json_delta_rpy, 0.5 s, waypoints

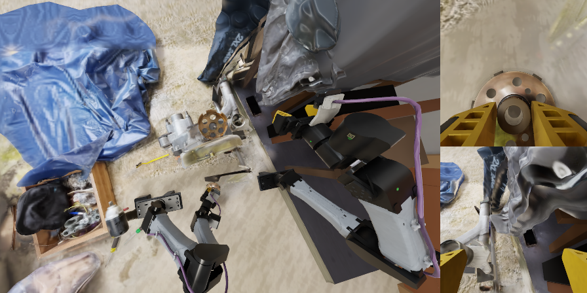R 275 -251 508, 84 1 -54, 2 -100 1, 93. L -29 46 33, 48 -46 -74, -68 -74 2, 31. Camera 178 33 855, 8 -10 -99, -18 -98 9

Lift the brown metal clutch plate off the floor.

{"right": {"position": {"x": 0.0, "y": 0.0, "z": 0.2}}, "left": {"position": {"x": 6.1, "y": -1.7, "z": 7.6}, "rotation": {"roll": -1.4, "pitch": -1.8, "yaw": 0.6}, "grip": 0.00}}
